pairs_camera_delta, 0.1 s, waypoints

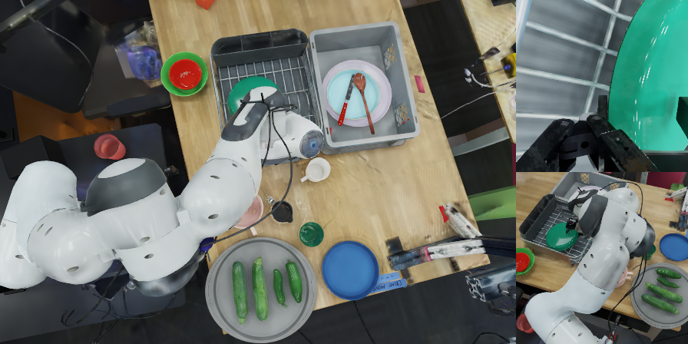R 24 -192 1066, -31 -38 87, -40 -78 -48, 59. Camera 1114, 0 -16 -99

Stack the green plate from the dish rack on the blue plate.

position x=+0 y=+0 z=-1 rotation rx=-0.1 ry=+0.2 rz=-0.3 grip=-51
